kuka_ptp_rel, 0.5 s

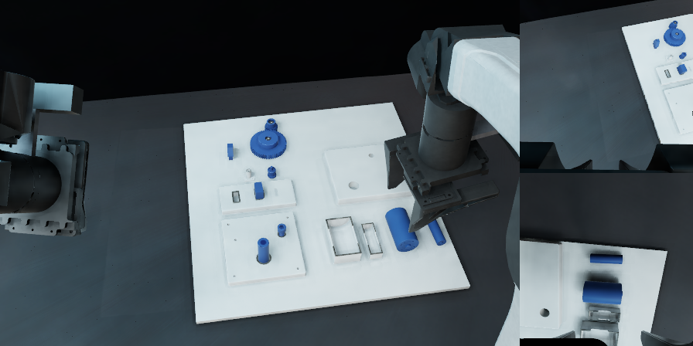R joints -5 100 81 -69 6 81, 317 -255 101, 2 -11 -99, -100 -8 -1, 72. L joints -16 73 67 -46 0 0, 297 169 178, 59 -16 -79, -26 -97 0, 30. Camera -112 -3 708, 64 -9 -76, -15 -99 -2

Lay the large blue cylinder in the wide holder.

R: PTP_REL {A1 -0.01, A2 2.46, A3 -0.84, A4 2.69, A5 0.11, A6 0.91}
R: GRIP(74.0)
L: GRIP(29.6)
